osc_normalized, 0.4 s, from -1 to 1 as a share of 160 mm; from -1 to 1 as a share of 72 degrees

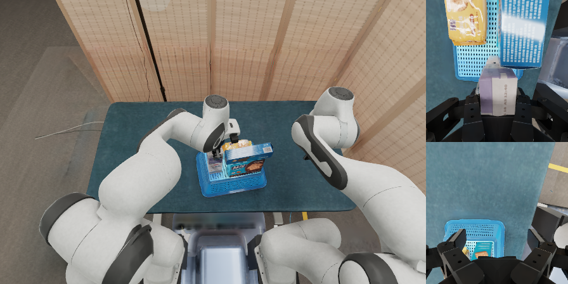R 355 -333 319, 0 1 -100, -98 -20 0, 85. L 352 26 279, -1 0 -100, -98 -21 1, 38. Camera -102 34 1125, 52 0 -86, 1 -100 0

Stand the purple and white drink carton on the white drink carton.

[0.000, 0.000, 0.000, 0.000, 0.000, 0.000, -1.00, 0.000, 0.001, -0.034, 0.000, 0.000, 0.000, -0.47]
